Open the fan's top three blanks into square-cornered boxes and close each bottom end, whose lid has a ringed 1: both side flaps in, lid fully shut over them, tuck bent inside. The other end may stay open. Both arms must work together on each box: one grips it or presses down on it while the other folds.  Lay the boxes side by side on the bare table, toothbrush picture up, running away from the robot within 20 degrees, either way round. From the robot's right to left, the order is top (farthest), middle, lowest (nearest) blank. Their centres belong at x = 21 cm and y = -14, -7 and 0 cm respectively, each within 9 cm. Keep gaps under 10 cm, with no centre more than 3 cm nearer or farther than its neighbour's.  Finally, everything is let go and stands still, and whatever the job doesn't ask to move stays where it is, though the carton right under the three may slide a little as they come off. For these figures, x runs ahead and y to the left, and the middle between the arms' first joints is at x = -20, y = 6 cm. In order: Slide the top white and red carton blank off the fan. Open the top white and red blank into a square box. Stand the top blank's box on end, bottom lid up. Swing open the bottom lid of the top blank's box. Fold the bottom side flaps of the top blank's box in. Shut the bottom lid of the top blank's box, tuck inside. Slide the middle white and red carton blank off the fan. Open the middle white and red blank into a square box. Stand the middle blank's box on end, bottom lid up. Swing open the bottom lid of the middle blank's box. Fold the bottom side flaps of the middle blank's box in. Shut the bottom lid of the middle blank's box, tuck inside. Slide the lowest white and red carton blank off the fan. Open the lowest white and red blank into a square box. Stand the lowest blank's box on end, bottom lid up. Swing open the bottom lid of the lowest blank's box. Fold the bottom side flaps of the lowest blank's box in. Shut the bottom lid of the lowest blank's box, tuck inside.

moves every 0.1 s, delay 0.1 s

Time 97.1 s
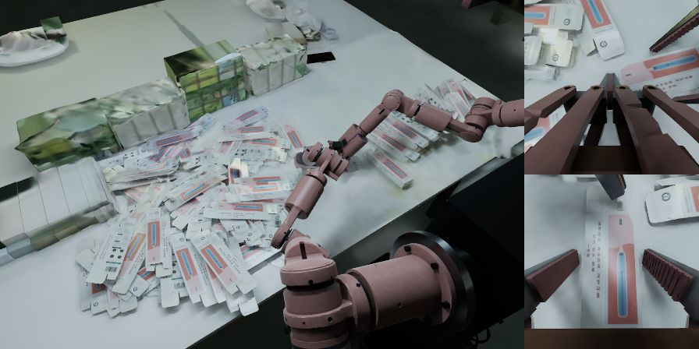C550 R560743458448585490482500598082e664679443 L540738457504582557600501492000e515681350

hold
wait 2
R500500501500499500491 L500501500
R500499501500499500491 L500502499
R501499501500500500483 L500502499
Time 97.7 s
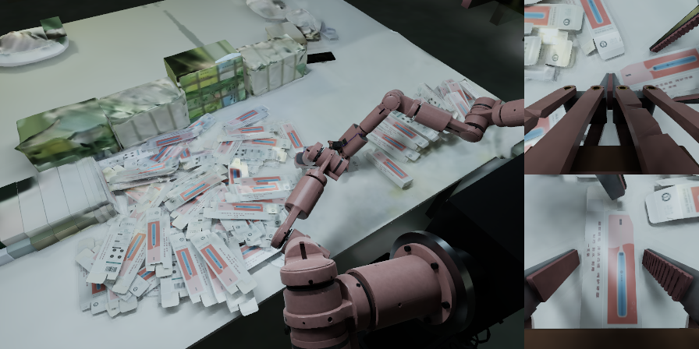C550 R560743459447584490481500598077e664679443 L540738457504582557600501492000e515681350

R503500500500500500486 L500502499
R503499499500500500488 L500502499
R502498499500500500490 L500502499
R501499500500500500490
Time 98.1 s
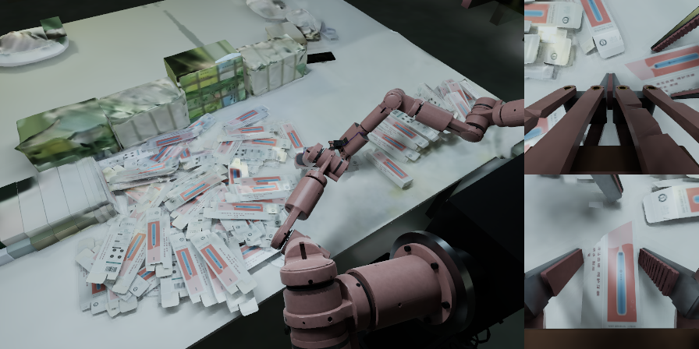C550 R561742459448585490482500598074e664679443 L541738457504582557600501492000e515682349

R500500500500500500490
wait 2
R500499500 L500502499
R500498500 L500503498
L500503498
